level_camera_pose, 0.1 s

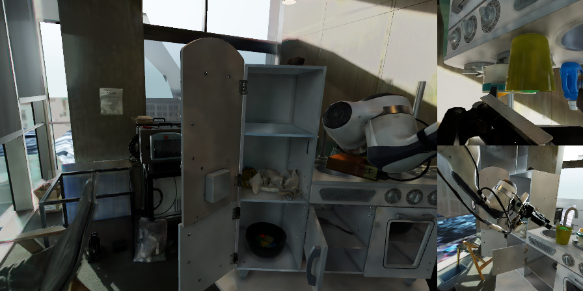R 512 203 752, 68 45 58, -64 0 77, 89. Camera 293, 1 23 97, 100 -3 0
R628551438568545558436500577089

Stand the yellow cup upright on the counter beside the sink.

done
